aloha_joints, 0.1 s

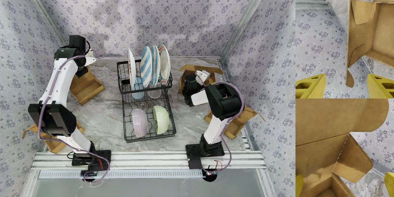R joints 11 104 36 49 65 9, 390 -381 124, 57 -81 -14, -79 -59 17, 91. L joints -6 97 99 -61 -29 51, 410 357 264, 47 46 -75, -55 -51 -66, 45. Camera -141 9 852, 50 -3 -86, -6 -100 -1
[-0.096, 1.690, 1.729, -1.071, -0.506, 0.888, 0.48, 0.192, 1.814, 0.625, 0.847, 1.133, 0.149, 0.98]

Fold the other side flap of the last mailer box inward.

[-0.096, 1.690, 1.729, -1.071, -0.506, 0.888, 0.48, 0.106, 1.763, 0.539, 0.957, 0.936, 0.089, 0.99]
